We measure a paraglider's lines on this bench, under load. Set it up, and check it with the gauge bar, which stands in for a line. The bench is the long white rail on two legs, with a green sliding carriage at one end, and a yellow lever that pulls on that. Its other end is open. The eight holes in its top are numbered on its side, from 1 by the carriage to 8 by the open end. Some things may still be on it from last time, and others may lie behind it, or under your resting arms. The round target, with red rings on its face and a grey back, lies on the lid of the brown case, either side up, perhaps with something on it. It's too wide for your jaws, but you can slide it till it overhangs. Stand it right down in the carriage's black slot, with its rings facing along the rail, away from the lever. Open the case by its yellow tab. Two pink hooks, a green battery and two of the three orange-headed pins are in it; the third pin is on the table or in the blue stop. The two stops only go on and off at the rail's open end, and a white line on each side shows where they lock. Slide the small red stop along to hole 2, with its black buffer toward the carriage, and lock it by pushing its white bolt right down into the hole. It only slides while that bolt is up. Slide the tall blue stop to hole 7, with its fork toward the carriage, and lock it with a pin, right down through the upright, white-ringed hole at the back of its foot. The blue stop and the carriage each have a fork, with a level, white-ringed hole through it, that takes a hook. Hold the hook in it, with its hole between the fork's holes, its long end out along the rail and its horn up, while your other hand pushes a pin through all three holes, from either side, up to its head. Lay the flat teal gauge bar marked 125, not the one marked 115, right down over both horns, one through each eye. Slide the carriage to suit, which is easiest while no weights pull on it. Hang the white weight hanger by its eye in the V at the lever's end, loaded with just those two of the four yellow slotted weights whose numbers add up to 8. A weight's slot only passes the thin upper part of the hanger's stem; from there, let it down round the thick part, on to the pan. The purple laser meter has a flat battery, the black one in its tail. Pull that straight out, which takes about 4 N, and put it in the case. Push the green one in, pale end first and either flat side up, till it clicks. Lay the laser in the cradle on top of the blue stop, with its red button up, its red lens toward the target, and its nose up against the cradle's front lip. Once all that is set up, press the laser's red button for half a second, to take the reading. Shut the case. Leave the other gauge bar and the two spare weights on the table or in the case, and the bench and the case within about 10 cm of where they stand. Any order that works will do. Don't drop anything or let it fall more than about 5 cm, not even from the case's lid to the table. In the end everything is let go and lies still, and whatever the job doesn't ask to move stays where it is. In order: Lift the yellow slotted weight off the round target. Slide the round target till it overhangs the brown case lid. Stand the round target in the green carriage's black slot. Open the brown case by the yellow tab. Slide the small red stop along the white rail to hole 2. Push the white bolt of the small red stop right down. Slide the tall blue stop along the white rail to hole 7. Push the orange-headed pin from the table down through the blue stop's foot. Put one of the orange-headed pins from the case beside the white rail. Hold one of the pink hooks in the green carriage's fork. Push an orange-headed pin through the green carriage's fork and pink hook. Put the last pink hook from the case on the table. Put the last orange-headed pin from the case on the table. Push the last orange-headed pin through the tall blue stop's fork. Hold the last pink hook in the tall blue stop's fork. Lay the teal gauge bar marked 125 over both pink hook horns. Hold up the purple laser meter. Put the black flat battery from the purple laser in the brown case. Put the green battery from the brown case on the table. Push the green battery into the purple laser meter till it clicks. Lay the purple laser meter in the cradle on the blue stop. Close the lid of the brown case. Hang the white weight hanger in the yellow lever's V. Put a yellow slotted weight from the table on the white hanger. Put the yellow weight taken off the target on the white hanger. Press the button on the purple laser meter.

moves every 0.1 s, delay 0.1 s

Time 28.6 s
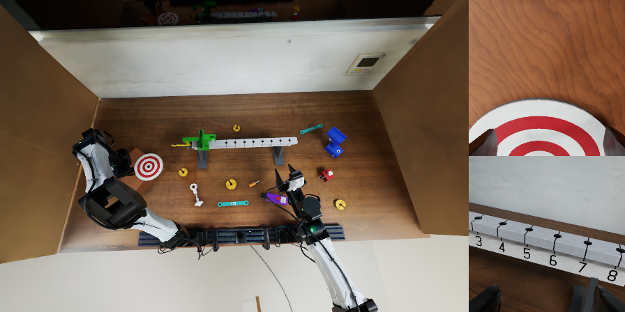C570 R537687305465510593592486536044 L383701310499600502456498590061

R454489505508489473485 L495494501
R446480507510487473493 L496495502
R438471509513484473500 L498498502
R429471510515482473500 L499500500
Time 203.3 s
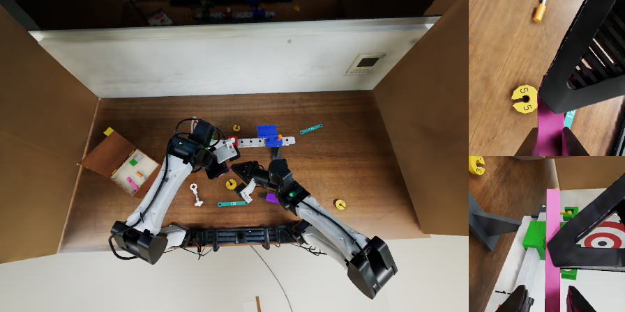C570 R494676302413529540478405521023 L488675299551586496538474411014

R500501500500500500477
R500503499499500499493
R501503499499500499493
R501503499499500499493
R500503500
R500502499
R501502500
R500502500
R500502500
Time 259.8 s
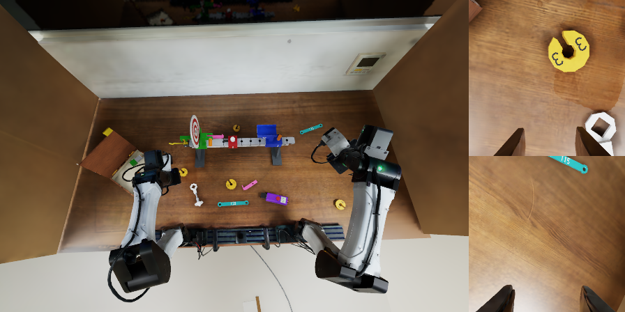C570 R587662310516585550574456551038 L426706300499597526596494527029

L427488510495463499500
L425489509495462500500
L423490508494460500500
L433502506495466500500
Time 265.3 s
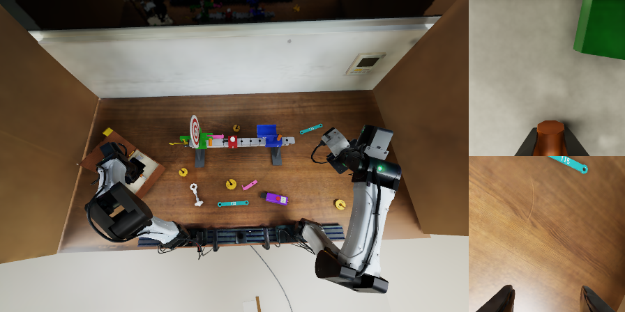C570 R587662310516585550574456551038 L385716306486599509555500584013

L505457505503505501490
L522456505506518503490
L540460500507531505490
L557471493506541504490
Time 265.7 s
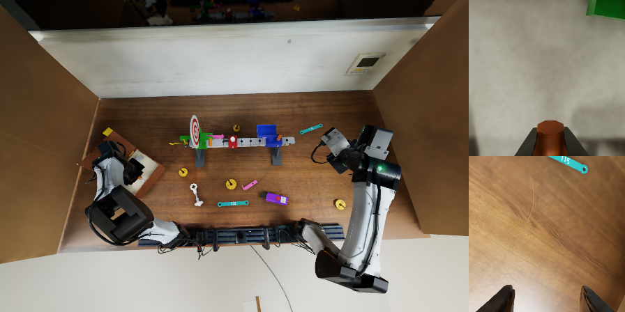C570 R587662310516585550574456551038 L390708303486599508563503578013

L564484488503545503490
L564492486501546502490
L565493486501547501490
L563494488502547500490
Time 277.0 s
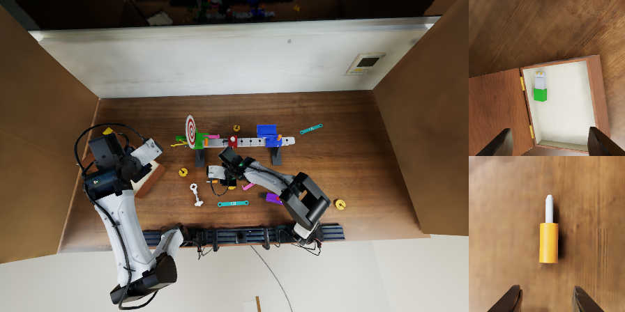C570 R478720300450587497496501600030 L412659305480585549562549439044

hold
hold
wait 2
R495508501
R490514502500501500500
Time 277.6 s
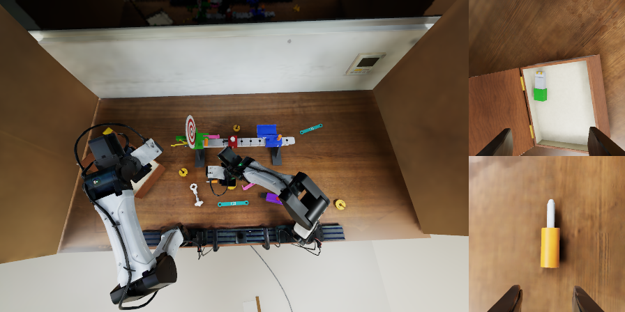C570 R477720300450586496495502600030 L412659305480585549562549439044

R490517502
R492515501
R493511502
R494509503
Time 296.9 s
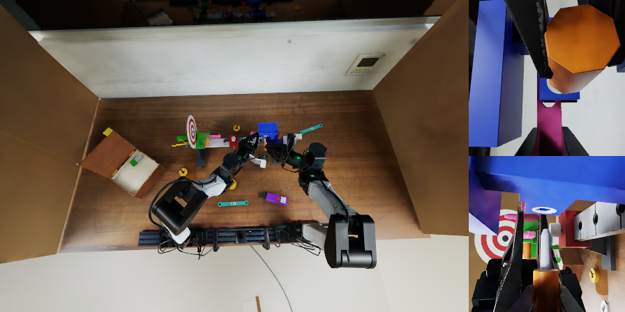C570 R527678325414513550515599500013 L520677338559498581501600502013

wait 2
L497501500
L495501500
L494501500
L495503499
L494505499
L495507498
L495511498
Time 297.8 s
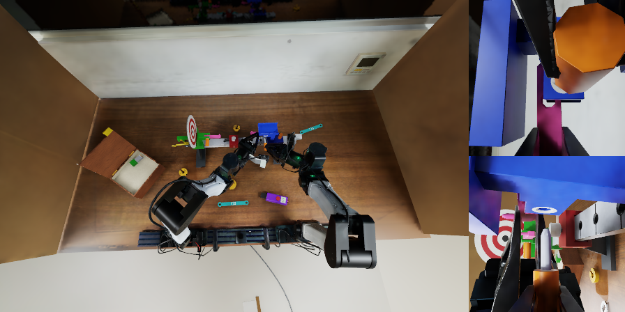C570 R527678325414513550515599500013 L520676338560496580502600503013

L495513499
L495516499497500502490
L495517499497500503490
L495517499497500503490
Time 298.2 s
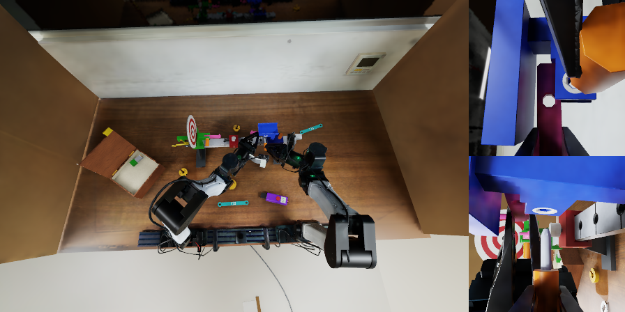C570 R527678325414513550515599500013 L520675338560495580503600505013

L495517499497500503490
L495517499497500503490
L495515499497500502490
L496510500
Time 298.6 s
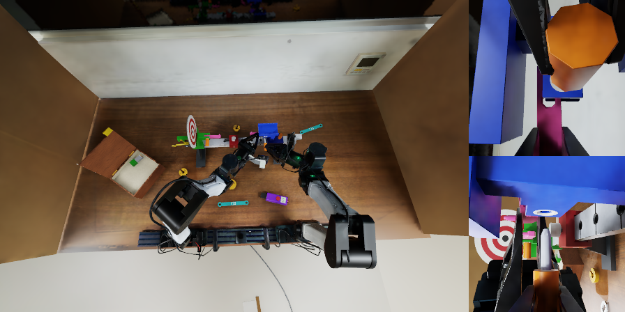C570 R527678325414513550515599500013 L519678338560497580501600503013

L497504501
L498501500
hold
hold
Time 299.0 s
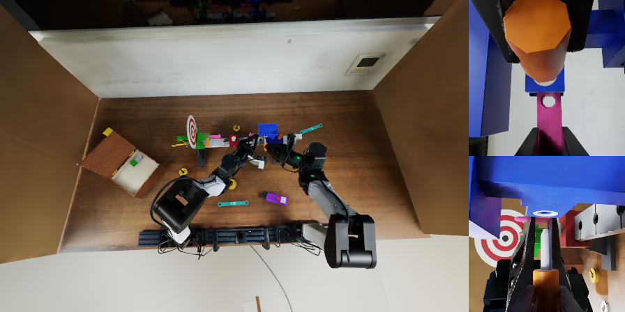C570 R527678325414513550515599500013 L519680338560498580500600502013

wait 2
R502500502 L502498501499501500490
R504500503 L504498501499502501490
R505499504 L507497501498503501490
R506499504499500500490 L509493501499503500490
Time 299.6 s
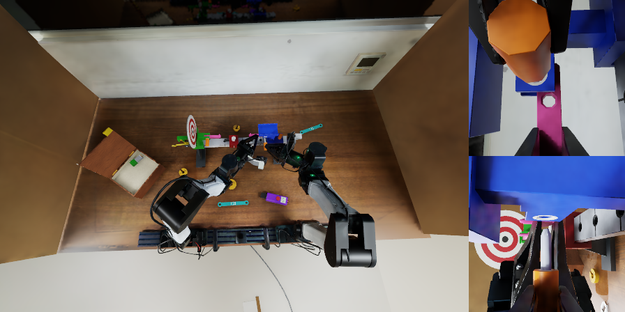C570 R527678325414513549515599500013 L519682338561502580498600499013

R504499502 L511488500501503499490
R504500501 L514483500502503498490
R504500500 L514482500502503498490
R504500500 L512482500503503497490
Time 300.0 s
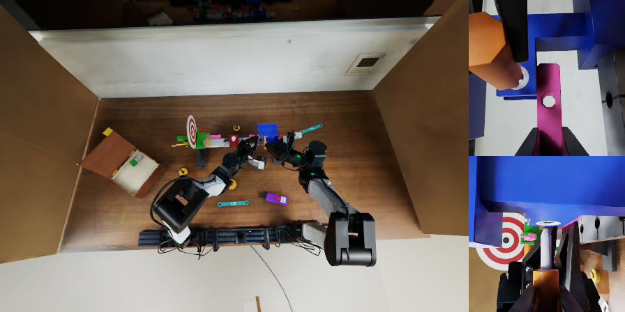C570 R527678326414513549515599499013 L519683338561505579496600497013

R504500500 L510482500503502497490
R504500500 L510483500503502497490
R503500500 L510483500503502497490
R502500500 L510483500503502497490
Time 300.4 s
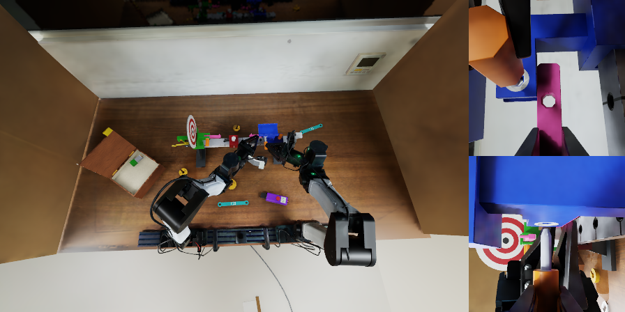C570 R527678326414513549515599499013 L520683338561504579496600497013

L508484500503502497490
L507485499503502497490
L506485499503502497490
L506486499503502497490
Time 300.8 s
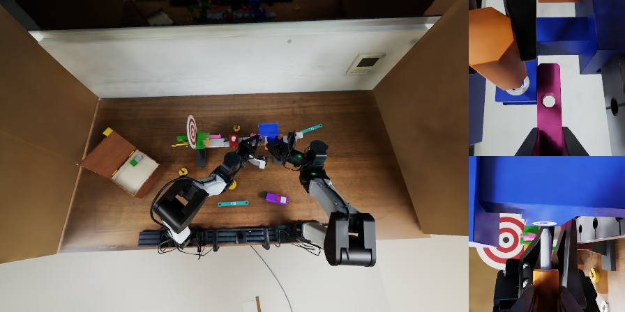C570 R528678326414513549515599499013 L520683338561505579496600497013

L500500500500500500490
L500500500
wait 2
L498501500501500499490
L496502500503500499490
L491503499503500499490
L486504498503500499490
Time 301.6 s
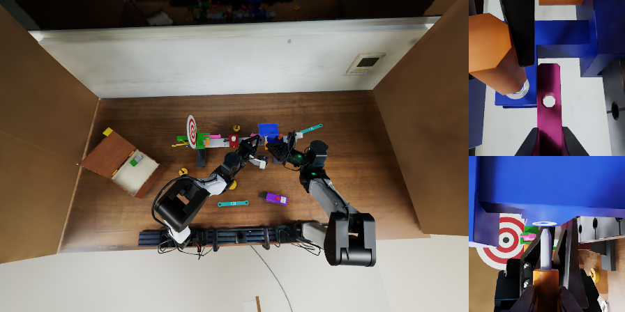C570 R528678326414513549515599499013 L521683339562503579497600498013

L482504497
L480504496
L476503498
L473511498497498503490
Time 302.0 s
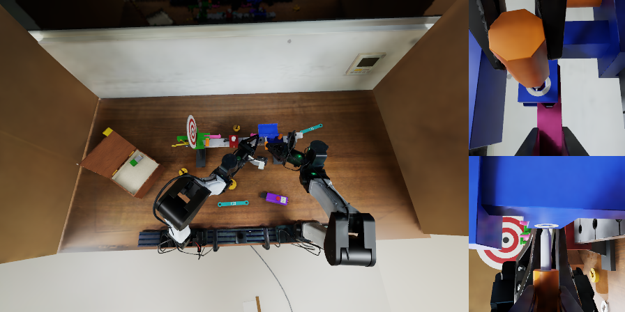C570 R528678326414513549515599499013 L520678338564495577502600505013

L472518497495498505490
L472518496495497505490
L475516496494497505490
L477515497494497506490
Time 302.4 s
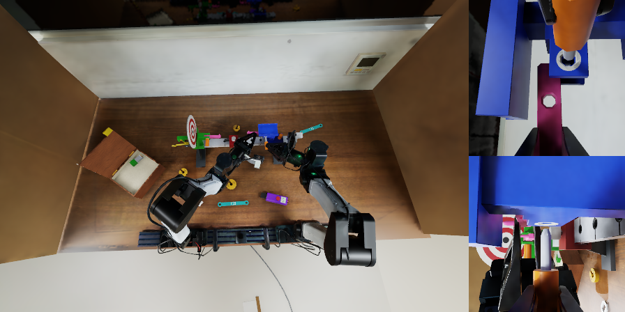C570 R528678326414513549515599499013 L516675338564493577503600506013

L485515496493497506490
L491516496494497505490
L493517497494497505490
L493517499495497504490
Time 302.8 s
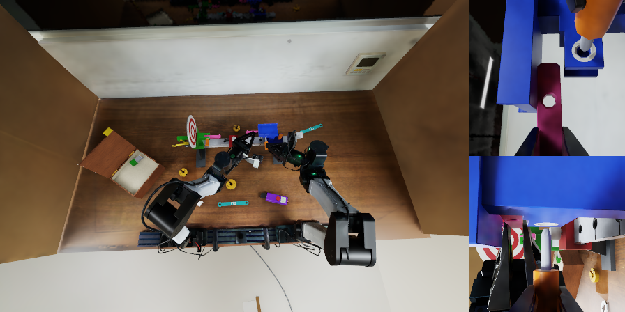C570 R528678326414513549515599499013 L515674338564496577502600504013

L493515499496497504490
L492514499496497504490
L491514500496496504490
L491514500496496504490
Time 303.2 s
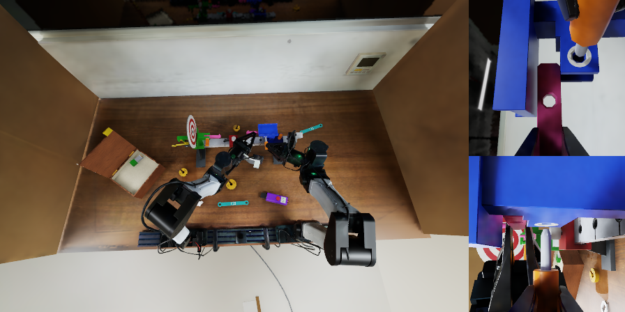C570 R528678326414513549515599499013 L516675338565496576501600504013

L490514500496496504490
L490514500496496504490
L490514500497497503490
L491514500497497503490
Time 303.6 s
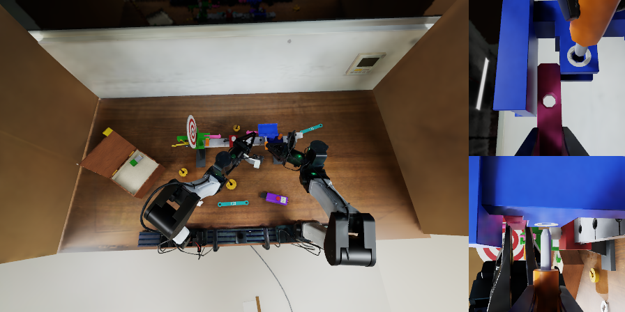C570 R528678326414513549515599499013 L516674338564497577501600503013

L493514498497498503490
L496513498498499503490
L497513499498499503490
L499513499498500503490
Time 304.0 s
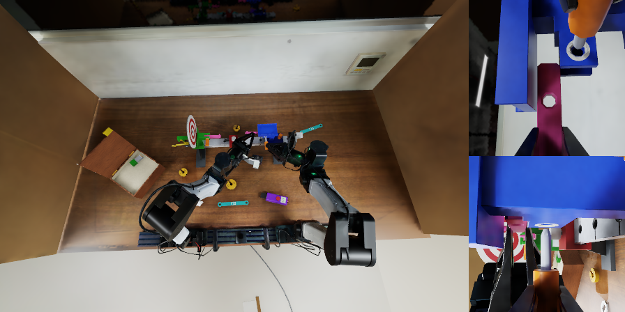C570 R528678326414513549515599499013 L514675337563497578500600503013

L499513500497500502490
L499512500497500502490
L496508502497501501490
L494505503497501501490
L490505504497502501490
L490496503
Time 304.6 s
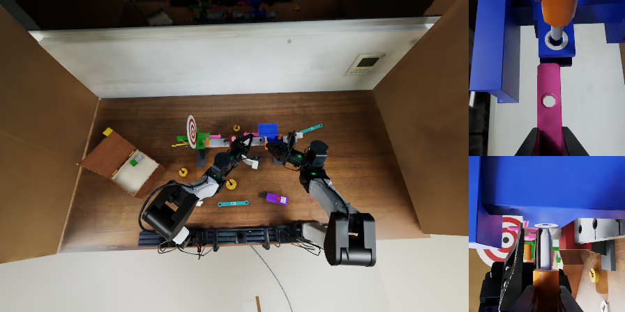C570 R528678326414513549515599499013 L512679337562503579497600499013

L493486502503503496490
L496486500503503496490
L497483500504503495490
L497481500505503495490
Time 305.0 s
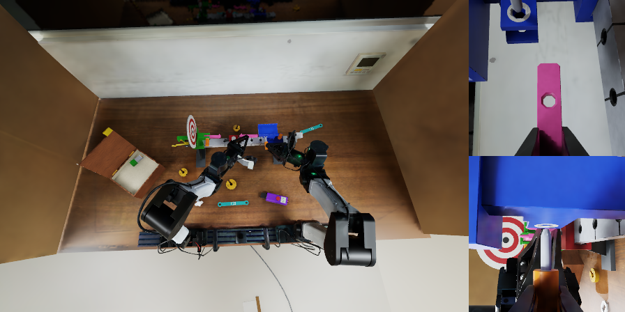C570 R528678326414513549515599499013 L509683338561507579495600495013

L496481500505503495490
L496482500504503495490
L499480501505503495490
L501478501505503495490
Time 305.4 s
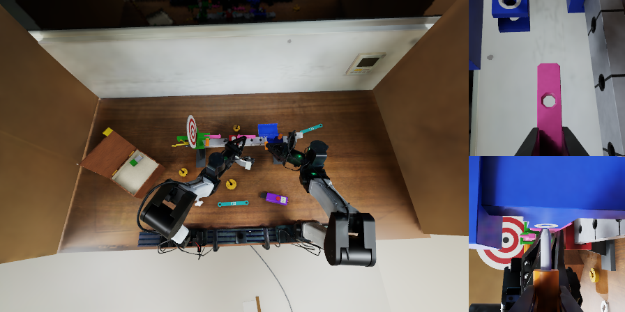C570 R528678326414513549515599499013 L506684338561507579495600495013

L503477501505503495490
L503478501505503495490
L503478501505503495490
L502478501505502495490
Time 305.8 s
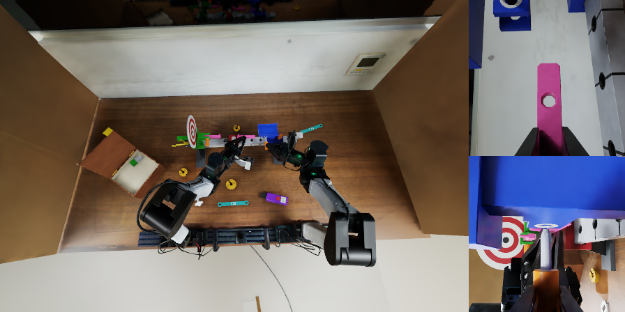C570 R528678326414513549515599499013 L506683338562506578495600496013

L502480501504502495490
L502483501503501496490
L502487502502501497490
L502490503502500498490
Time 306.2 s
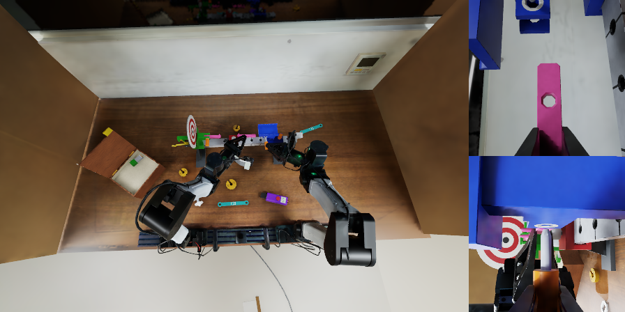C570 R528678326414513549515599499013 L507680337564503577498600498013

L501493503
L500496502
L500498501
hold
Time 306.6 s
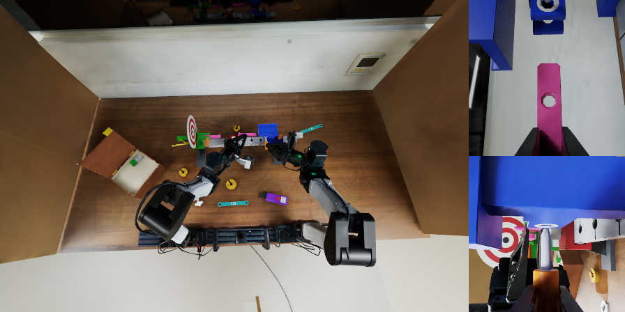C570 R528678326414513549515599499013 L507678338564501577499600500013

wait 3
L502500500
L504500499
L506501498500499500490
L508502497500498500490
L510503497
L512505498
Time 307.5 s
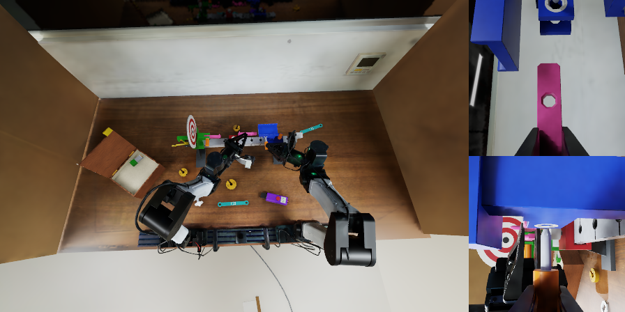C570 R528678326414513549515599499013 L508677338563499578500600501013

L511506500
L512508500
L511512500498498502490
L509515500497499503490
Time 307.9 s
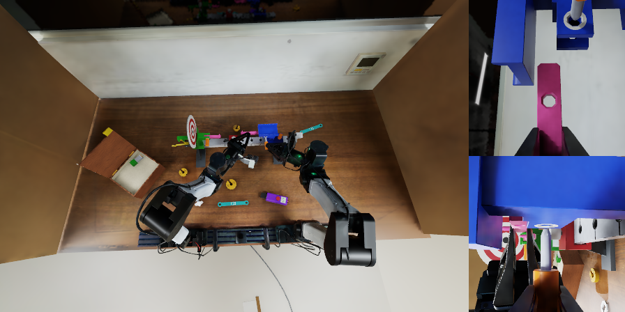C570 R528678326414513549515599499013 L511674337563497578502600503013

L506517501496499503490
L505518501496499503490
L505519501496499503490
L505519500496500503490
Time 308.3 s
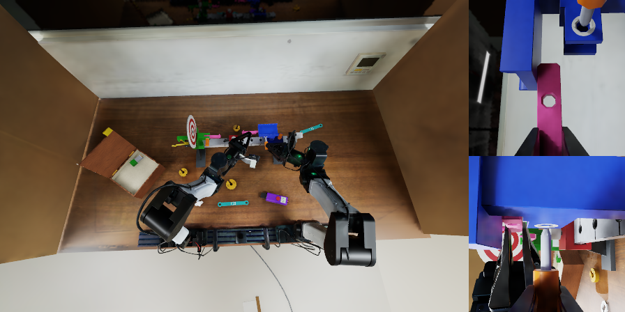C570 R528678326414513549515599499013 L511674338562496579502600503013

L505519500496500503490
L504515500497500503490
L502510500
L501505500
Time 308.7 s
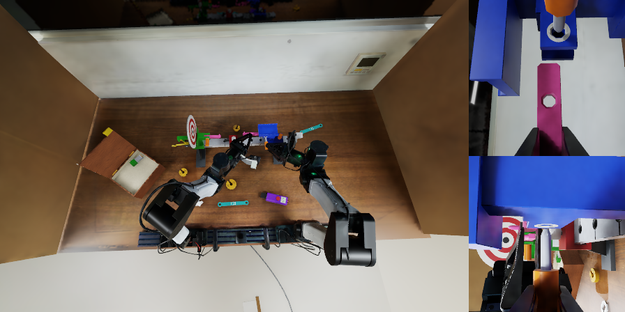C570 R528678326414513549515599499013 L512678338562500579500600500013

L501502500
L500501499
hold
hold
L501501500
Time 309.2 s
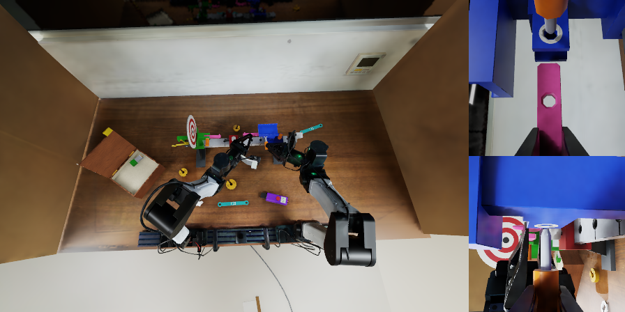C570 R528678326414513549515599499013 L512678338562500579499600500013

L502501500
L505501500
L507500500
L508499500
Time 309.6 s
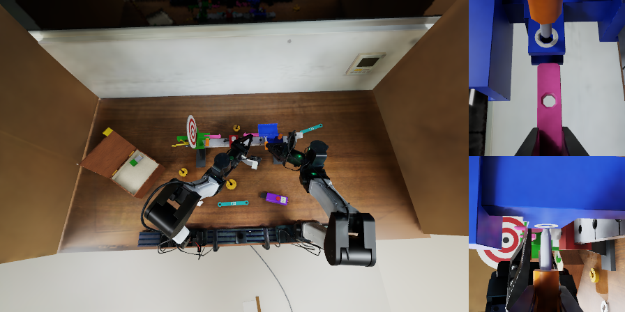C570 R528678326414513549515599499013 L514679337562501578499600500013

L508498501
L507499501
L508499501
L508499501
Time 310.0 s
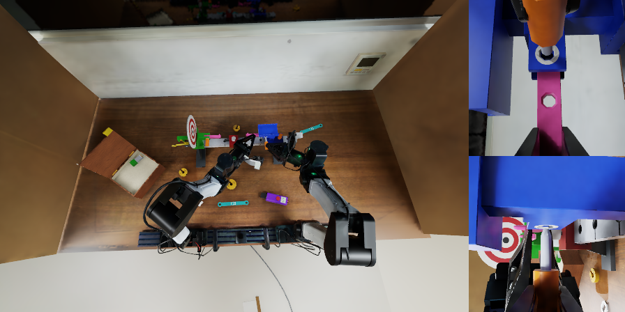C570 R528678326414513549515599499013 L516679337562501579499600500013

L509500501
L507499501
L505499501
L503499501
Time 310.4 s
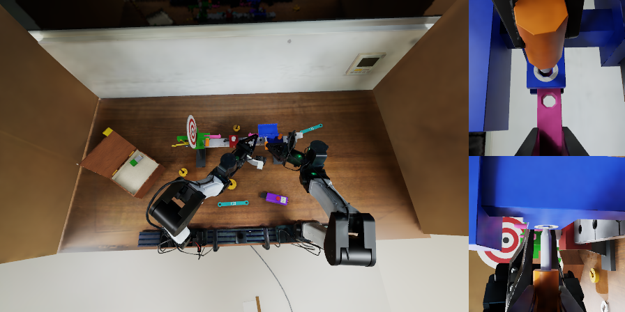C570 R528678326414513549515599499013 L518679337562501579499600500013

L502499501
hold
hold
hold
hold
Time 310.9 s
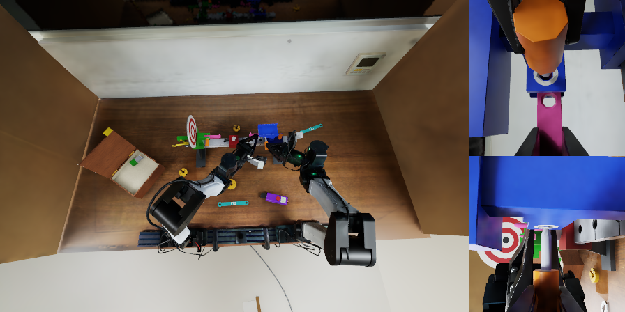C570 R528678326414513549515599499013 L519679338562501579499600500013

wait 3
L502500500
L504500499
L505500500
L504500500
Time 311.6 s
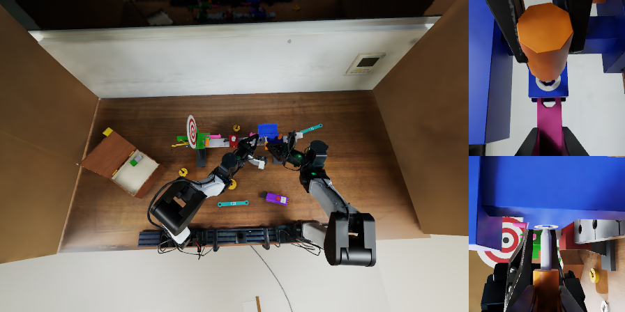C570 R528678326414513549515599499013 L520679337562500578499600500013

L504500500
L504500500
L505500500
L505500500
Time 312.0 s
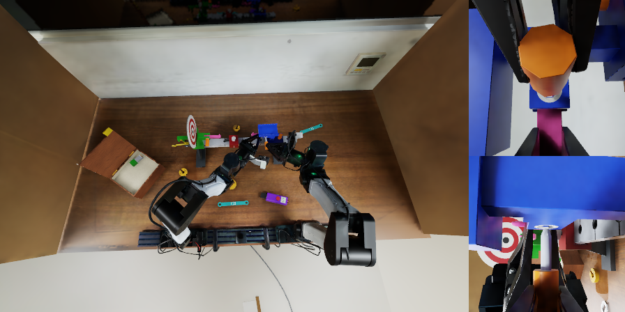C570 R528678326414513549515599499013 L521679337562500579499600500013

L503500500
hold
hold
hold
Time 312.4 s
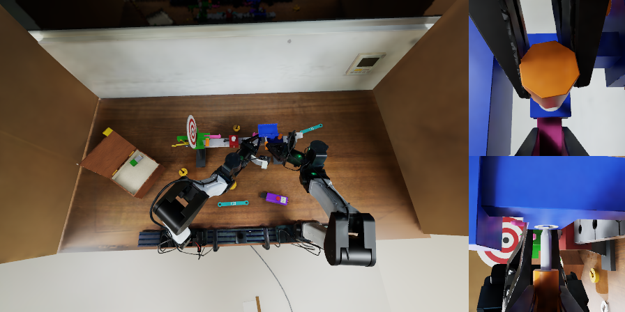C570 R528678326414513549515599499013 L522679338562501579499600500013

R500500502
R500499505
R500499507
R499498508
R499498506
R499499503
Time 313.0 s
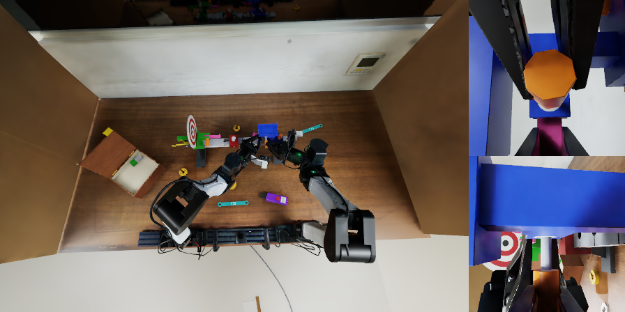C570 R528678328414514549515599499013 L522679338562501579499600500013

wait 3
R500499502
R500500503
R500499505
R499499506
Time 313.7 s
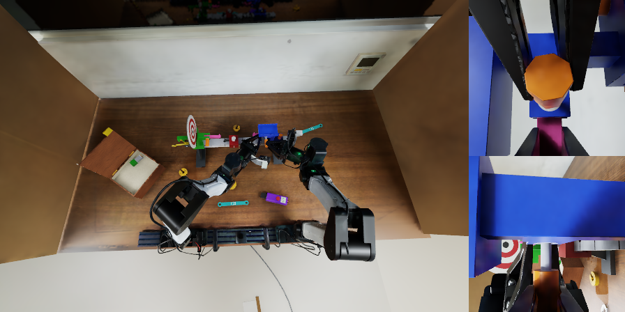C570 R528678328414514549515599499013 L522679338562501579499600500013

R499499507
R500499508
R500499508
R499499507
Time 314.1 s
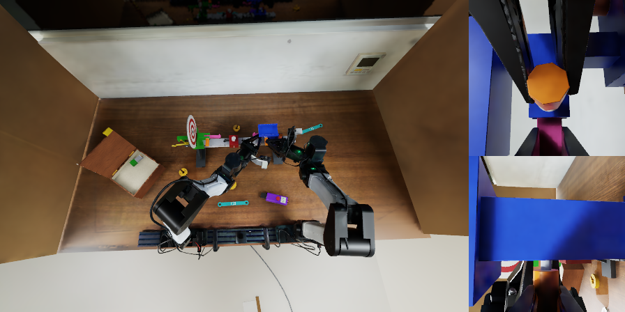C570 R528678331414513549515599499013 L522679338562501579499600500013

R499499507
R499499508
R499499507
R499499506
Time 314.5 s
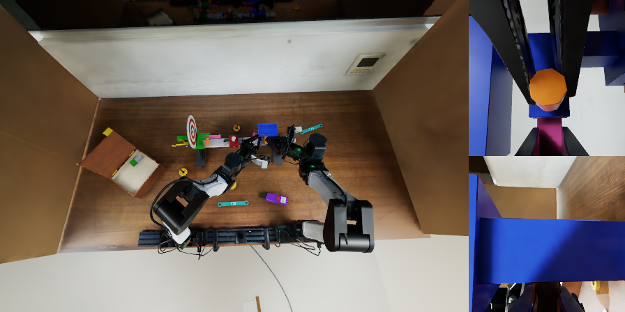C570 R527678332413513548514599499013 L522679338561501579499600500013

R500499506
R500499505
R500499505
R500499505
R500499505
R500499505
R500499505
R501500504 L502500499
R500500500500500500490
L502500499
L502500499
hold
R500500500500500500516 L501500499500501499532
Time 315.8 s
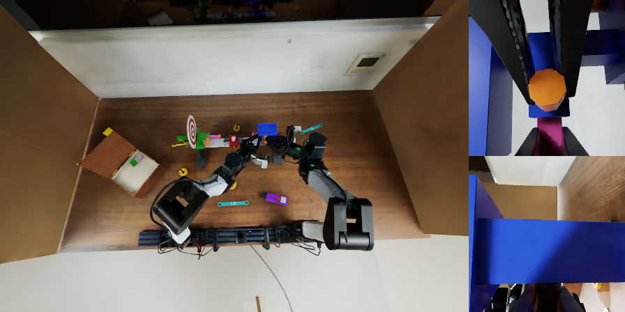C570 R527678333413513547514599498013 L522679338560501580499600500013

R500500500500500500516 L501500499500501499532
R500500499500499500512 L500500500500500500521
R498499496 L498500502
R498499496 L497500502
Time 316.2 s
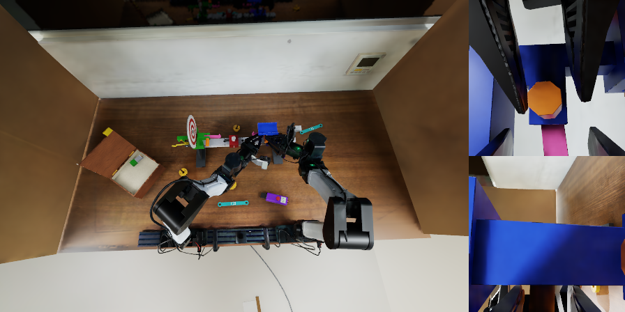C570 R528678334414514549514599498028 L523679337563501577499600500044

R498499496 L497500502
R499499497 L497500502
R499499497 L497500502
R499499497 L498500502
R499499497 L498500501
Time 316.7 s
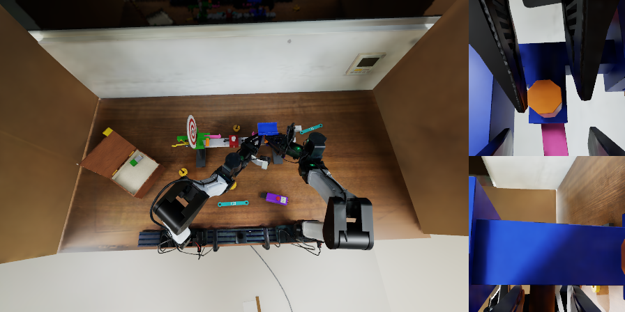C570 R528678334414514549514599498028 L523679337562501578499600500044

R499499498
R499499498
R499499498
hold
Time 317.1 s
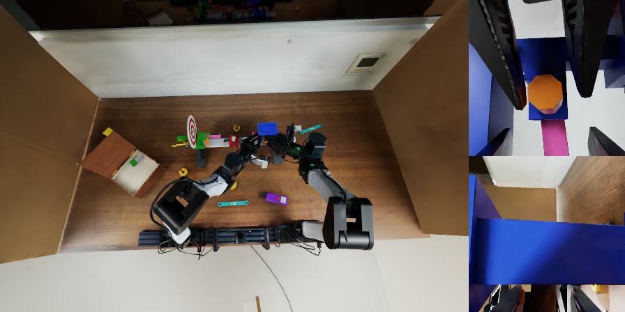C570 R527678333413513548514599498028 L522679338562501579499600500044

hold
hold
R511498495 L496500493
R521496490 L491501487
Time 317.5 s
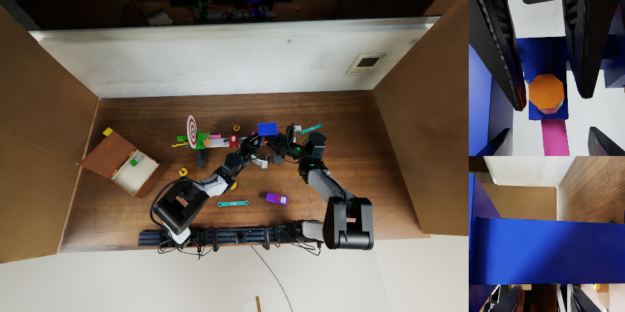C570 R527678333413514547514599498028 L522679338561501579499600500044

R528493486 L479506471494501499500
R530492483503500500500 L469507458489500499500
R519495486503499500500 L466507451479500496500
R508498491503499500500 L468511451471500494500
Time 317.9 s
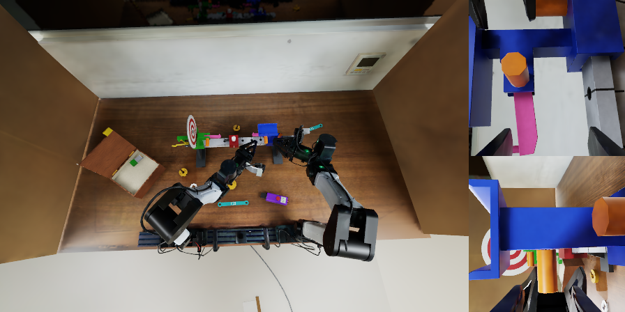C570 R536676329414514549514599497028 L515685326562514578494599487044

R502502494 L469517453466499492500
R502504496 L471518455464498491500
R502504496 L473520454463498490493
R502504497 L475521453462499489493
